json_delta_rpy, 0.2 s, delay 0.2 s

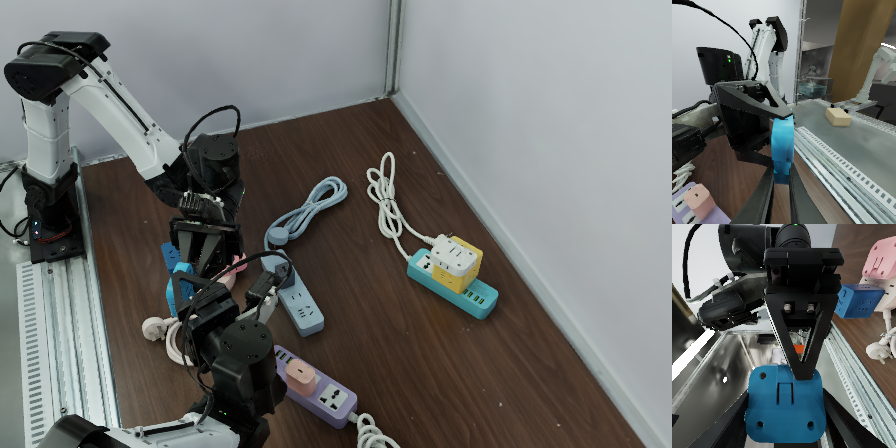R 184 -24 215, -30 95 0, -1 0 -100, 65. L 196 8 201, -49 -87 -1, -87 49 2, 16. Camera 185 -572 896, 24 64 -73, 94 -35 0

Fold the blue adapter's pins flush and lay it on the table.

{"right": {"position": {"x": -0.2, "y": -0.8, "z": 0.6}, "grip": 0.25}, "left": {"position": {"x": 1.0, "y": -0.3, "z": -0.9}, "rotation": {"roll": 0.0, "pitch": 0.1, "yaw": 0.1}, "grip": 0.33}}
